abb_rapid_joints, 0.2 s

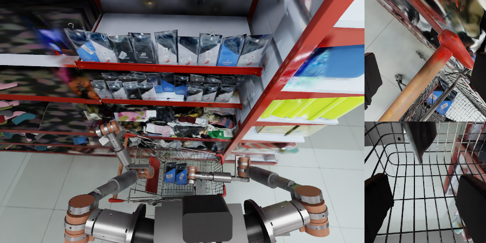R joints -59 102 17 -66 19 110 -4, 195 -121 250, 7 -42 -91, 99 -5 10, 50. L joints -123 -106 73 -120 30 127 -20, 472 457 530, 30 3 -95, 60 -78 17, 72. Camera 25 55 1538, 48 -2 -88, -4 -100 0
T_ROB_R: MoveAbsJ [-59.2,102.0,16.6,-66.3,19.0,109.5,-4.2], vmax, fine, tool0;
T_ROB_R: g_MoveTo 50.2;
T_ROB_L: MoveAbsJ [-123.4,-106.3,73.5,-119.7,29.6,127.2,-20.0], vmax, fine, tool0;
T_ROB_L: g_MoveTo 71.9;

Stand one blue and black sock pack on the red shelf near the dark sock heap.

T_ROB_R: MoveAbsJ [-58.0,100.9,17.8,-67.0,19.5,110.0,-5.5], vmax, fine, tool0;
T_ROB_R: g_MoveTo 50.1;
